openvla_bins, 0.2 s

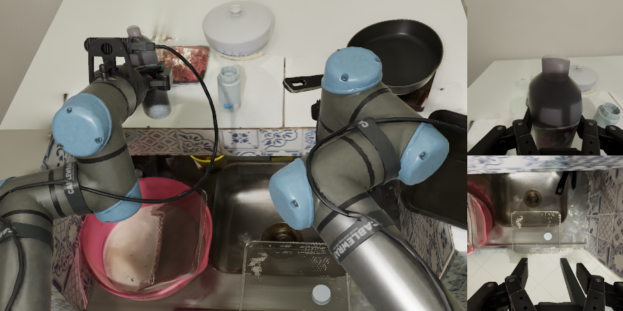R 179 76 901, 8 60 79, 99 2 -12, 73. L -166 -167 940, 13 -44 89, 99 3 -13, 61. Camera 1169, -9 -62 -78

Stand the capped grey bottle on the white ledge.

128 128 128 128 128 128 212 127 124 136 128 128 128 64
